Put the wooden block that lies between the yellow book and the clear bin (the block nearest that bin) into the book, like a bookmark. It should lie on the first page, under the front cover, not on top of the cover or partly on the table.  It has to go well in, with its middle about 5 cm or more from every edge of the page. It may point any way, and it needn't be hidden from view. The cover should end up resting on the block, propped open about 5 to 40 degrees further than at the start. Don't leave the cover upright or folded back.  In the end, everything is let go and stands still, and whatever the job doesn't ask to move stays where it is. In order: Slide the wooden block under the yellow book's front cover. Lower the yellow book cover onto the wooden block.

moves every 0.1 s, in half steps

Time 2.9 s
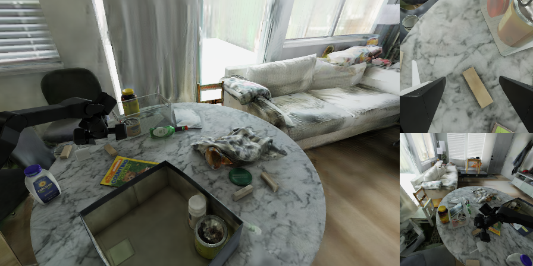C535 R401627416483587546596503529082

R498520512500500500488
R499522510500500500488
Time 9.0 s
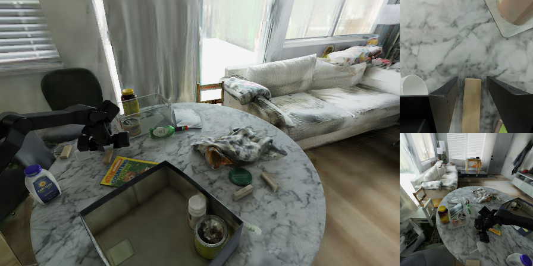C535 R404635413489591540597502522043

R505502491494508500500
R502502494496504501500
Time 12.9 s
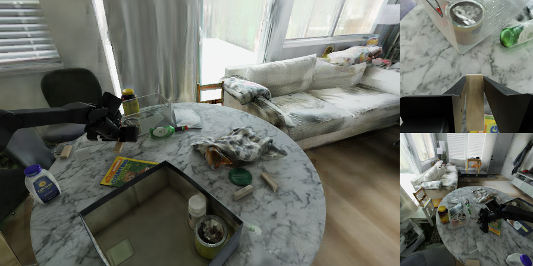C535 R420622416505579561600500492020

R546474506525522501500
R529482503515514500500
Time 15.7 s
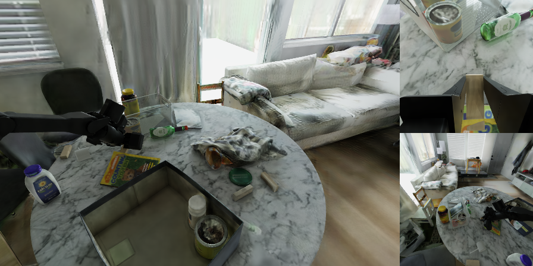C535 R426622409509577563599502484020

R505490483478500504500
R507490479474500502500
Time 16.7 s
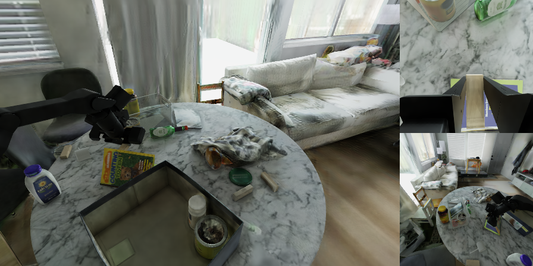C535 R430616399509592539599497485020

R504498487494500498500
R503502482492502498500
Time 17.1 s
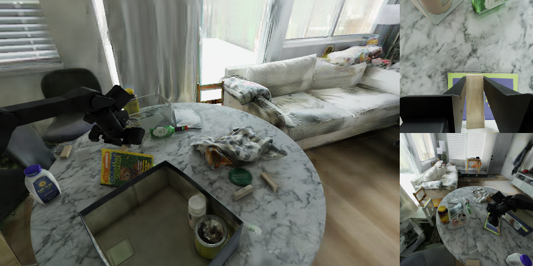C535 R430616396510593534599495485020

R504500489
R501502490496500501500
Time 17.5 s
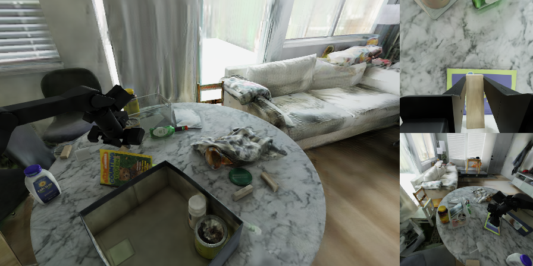C535 R430616394510594531599494485020

R501506490494500498500
R501506490494500500500
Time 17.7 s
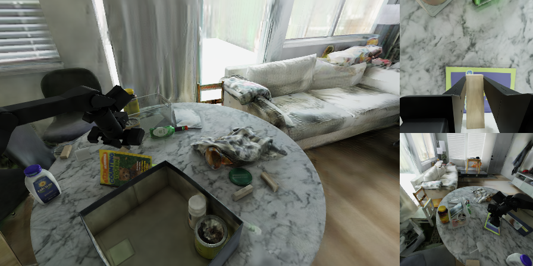C535 R431616393511595530599494485020

R501504490
R500504492496500501500
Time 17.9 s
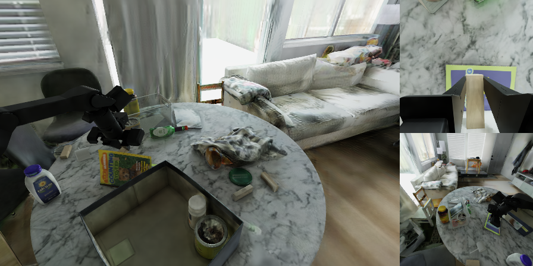C535 R430617392510595528599494485020

R500508492
R502506494496502499500
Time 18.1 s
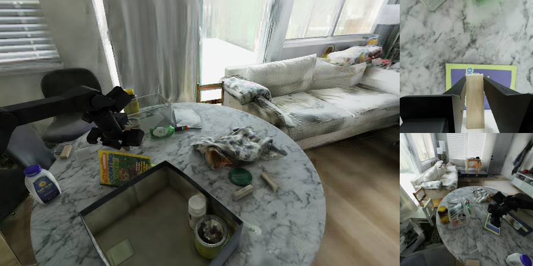C535 R430617391510596527599493485020

R502510492494502500500
R502508494
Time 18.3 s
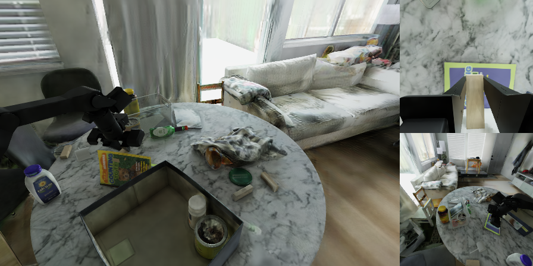C535 R431617391511596526599493485020

R500510492496500501500
R500512492
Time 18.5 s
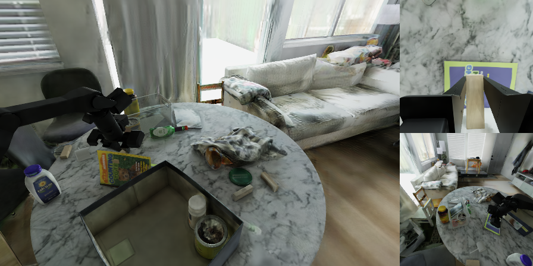C535 R430618390511596525599493485020

R500508494496500501500
R499506496
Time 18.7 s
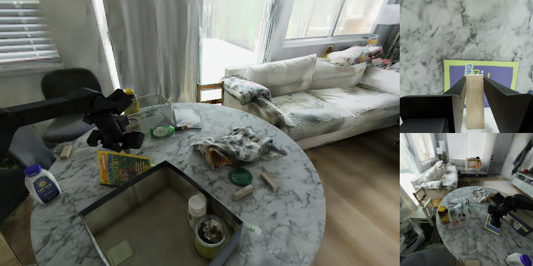C535 R430619390510597524599493485020

hold
hold
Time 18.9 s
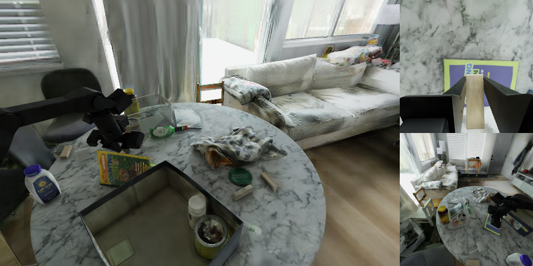C535 R430619390510597523599493485020

hold
R501514496496500501500
R502526494493500502500
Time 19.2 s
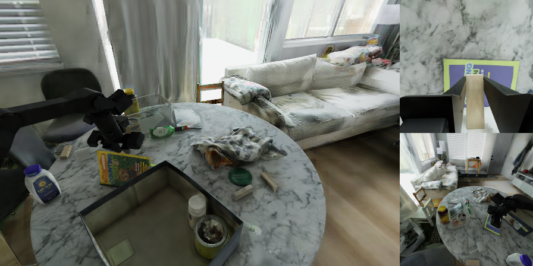C535 R430620389510597522599493485020

R501520496
R499520496494502500500
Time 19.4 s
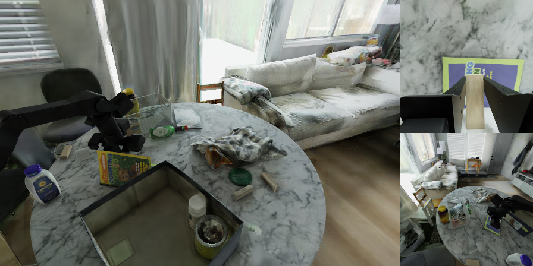C535 R430622389509597520599494486020

R499522496494502500500
R499518496494500500500
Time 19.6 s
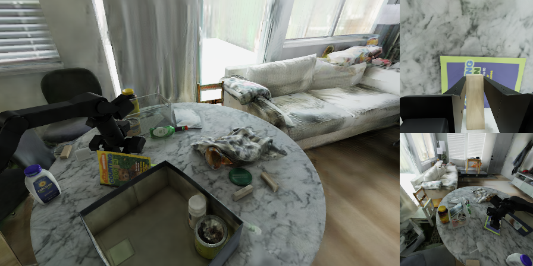C535 R431625388510598518599493485020

R499518497
R500516500497500501500
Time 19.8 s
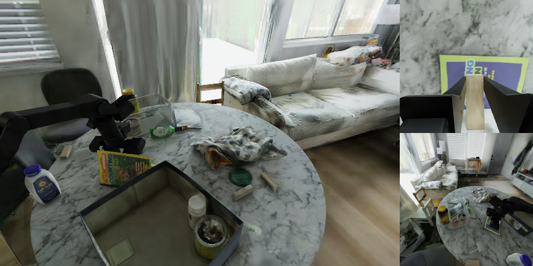C535 R430626388510598517599493485020

R500520500
R501518503498500499500
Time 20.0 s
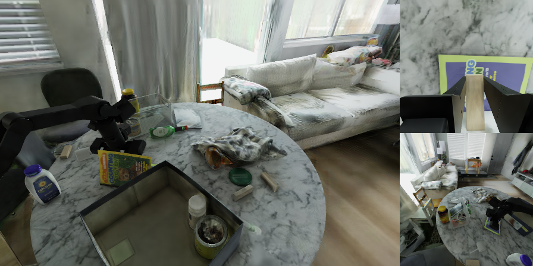C535 R430628388509598516599493485020

R501516503
R501514504
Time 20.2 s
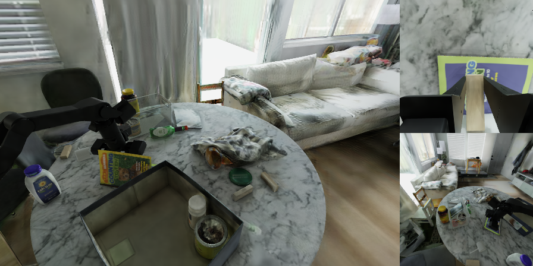C535 R430629388510598516599493486020

R499514502
R501510504
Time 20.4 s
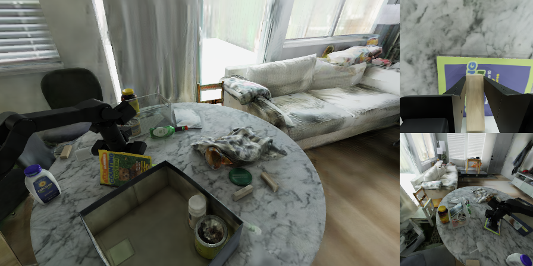C535 R430631389510598516599493486020

R501510504
R501508504
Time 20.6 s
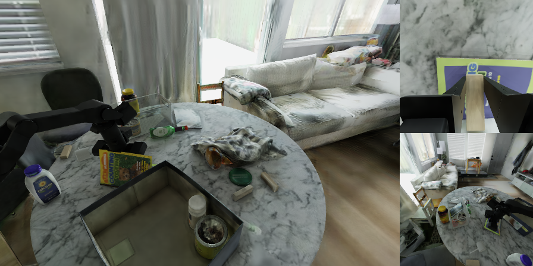C535 R430631389509598516599493486020

R499508502
R501508503
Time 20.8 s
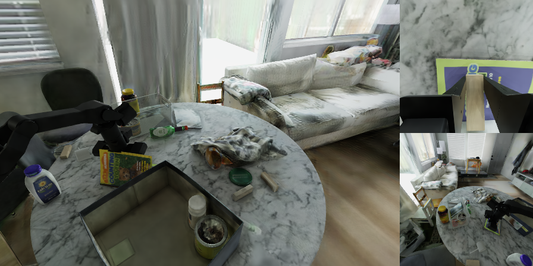C535 R430632390510598516599493486020

R501508503
R501508504
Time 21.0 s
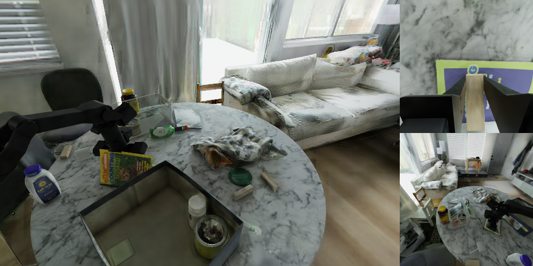C535 R431632390510598516599492486020

R499514502
R499512502
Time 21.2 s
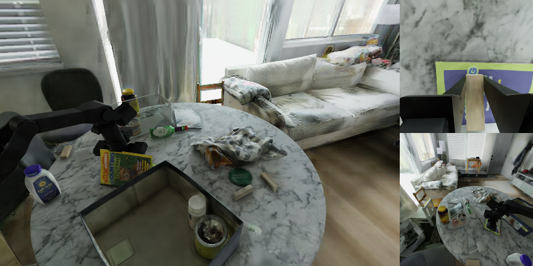C535 R431632391510598517599492486020

R500514500
R498516499
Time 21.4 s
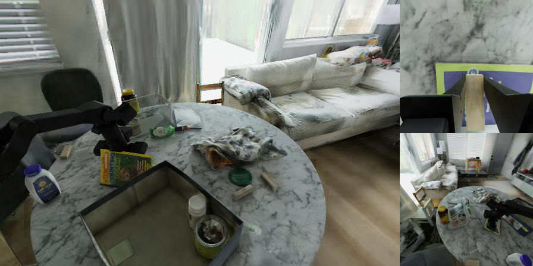C535 R431632391511598518599492486020

R500516500
R498514499
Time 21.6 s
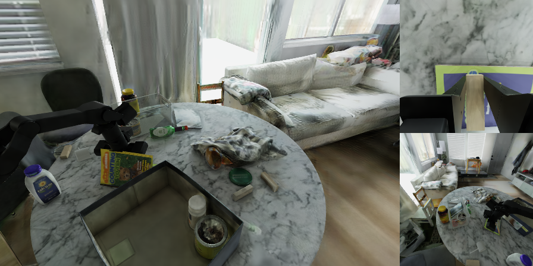C535 R431633392511598518599491486021

R497514497
R497512495
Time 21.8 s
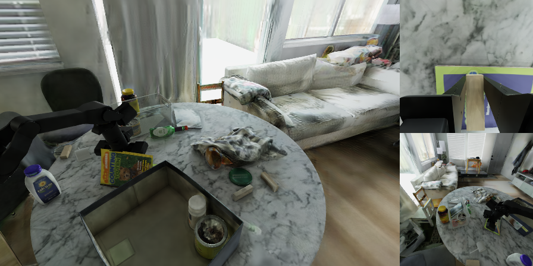C535 R431633392511598518599491486021

R497514495
R497512495
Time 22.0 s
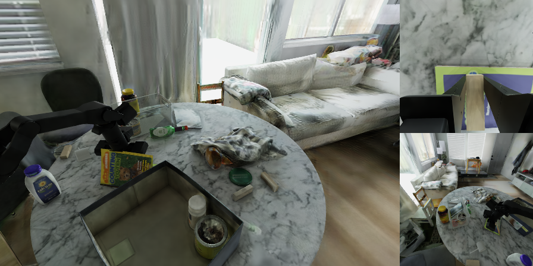C535 R431633392511598519599491486021

R497512495
R497512495
R497512495
R497512495
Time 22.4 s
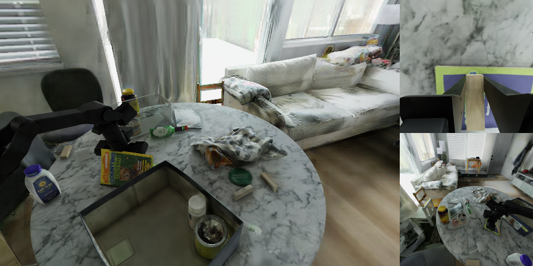C535 R431633392511598519599491486021

R498514493
R498514493
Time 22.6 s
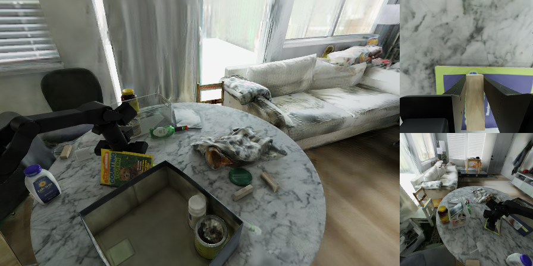C535 R431633392511598519599491486021

R498512493
R497514495
R497502495
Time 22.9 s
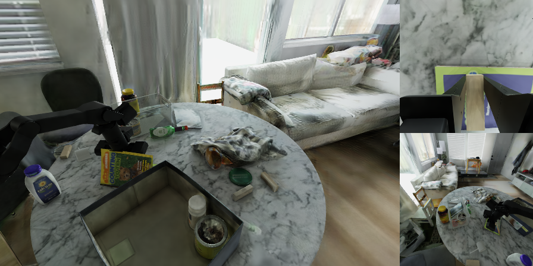C535 R431633392511598518599491486021

R497488495
R502486494499510502500
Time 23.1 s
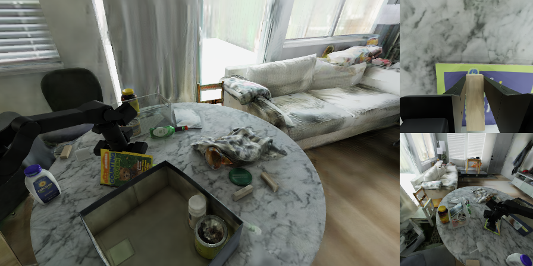C535 R431633391510598516599492486021

R504484495504518501500
R509488497506526502500
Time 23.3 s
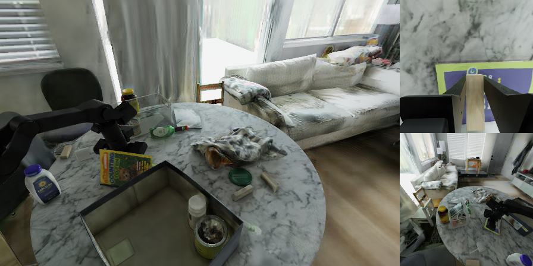C535 R431631391511598517597493478021

R510496495503530503500
R509500497501520503500
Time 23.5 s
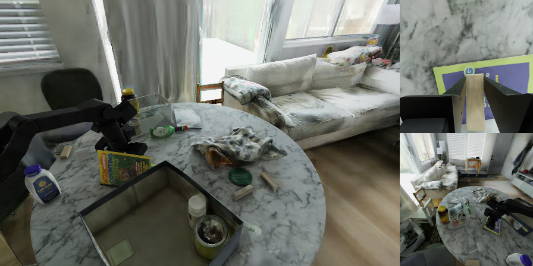C535 R432631391512598516595494468021

R505506497499508502500
R501508498
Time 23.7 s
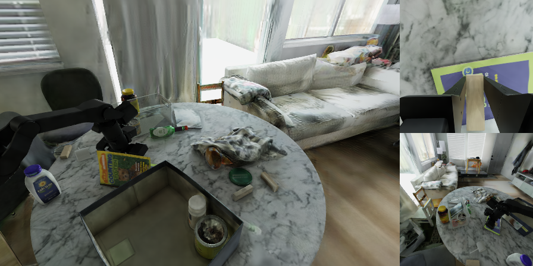C535 R432631391512598516594494467021

R500510500
R501512498
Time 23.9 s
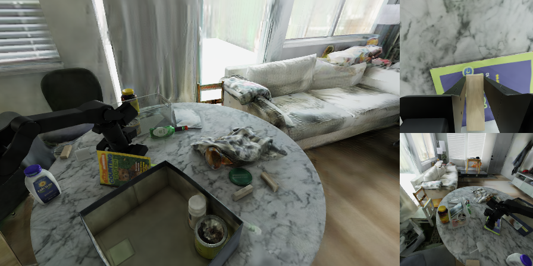C535 R432632390512598516594494467021

R500510500
R498506499
